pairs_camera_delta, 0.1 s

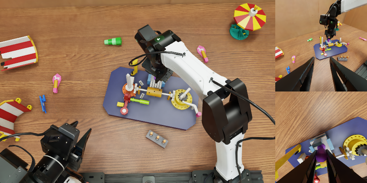R 76 -65 864, 5 24 97, 80 57 -19, 22. L -146 99 608, 43 -62 65, 88 46 -14, 39. Camera 886, 0 -33 -94

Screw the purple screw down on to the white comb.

R: position x=-1 y=-1 z=+1 rotation rx=+0.4 ry=+4.0 rz=+8.3 grip=-22 | L: position x=+0 y=+0 z=+0 rotation rx=+0.1 ry=-0.1 rz=+0.1 grip=+1
